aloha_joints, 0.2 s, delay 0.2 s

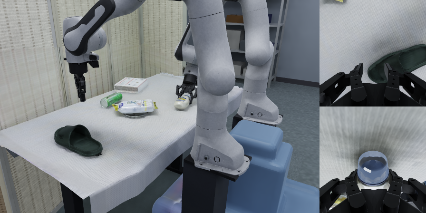R joints 7 15 -9 -149 61 134 -23, 362 -167 26, -13 59 -79, -98 -20 0, 56. L joints 33 13 -19 -120 5 133 85, 557 396 177, 0 0 -100, -88 48 0, 45. Camera -375 1088 573, 55 -75 -37, -81 -59 0
[0.574, 0.228, -0.327, -2.098, 0.093, 2.315, 1.479, 0.53, 0.129, 0.264, -0.160, -2.596, 1.059, 2.342, -0.397, 0.66]

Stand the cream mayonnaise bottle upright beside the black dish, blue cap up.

[0.573, 0.228, -0.326, -2.098, 0.093, 2.315, 1.479, 0.53, 0.123, 0.032, -0.193, -2.664, 0.894, 2.262, -0.216, 0.19]
